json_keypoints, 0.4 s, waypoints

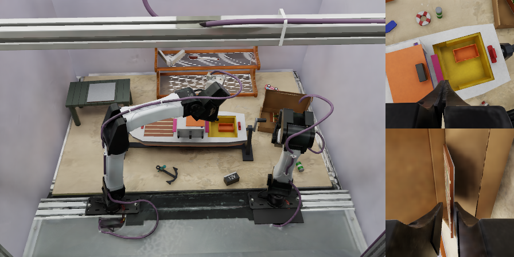R 359 -406 57, 74 -47 -49, -49 12 -86, 18. L 248 -70 239, 75 -25 -62, -31 -95 1, 0. Camera -638 29 1172, 66 -2 -75, -4 -100 0
{"right": {"points": [271.1, -349.4, 115.4, 368.7, -408.2, 73.4, 350.2, -403.6, 40.8]}, "left": {"points": [158.5, -40.4, 313.2, 245.0, -79.8, 239.2, 251.3, -60.8, 239.1]}}

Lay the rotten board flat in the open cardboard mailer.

{"right": {"points": [247.2, -344.2, 112.6, 345.1, -403.1, 71.4, 326.8, -398.5, 38.7]}}
